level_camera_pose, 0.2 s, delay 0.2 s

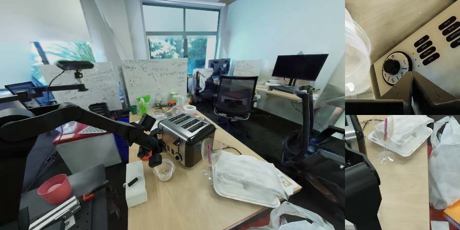R -53 422 446, 58 75 30, -8 -32 94, 0. Camera 523, -2 44 90, 100 4 0
R487606361558575530492468594000

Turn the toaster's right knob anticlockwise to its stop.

R489607362558576529482477596000
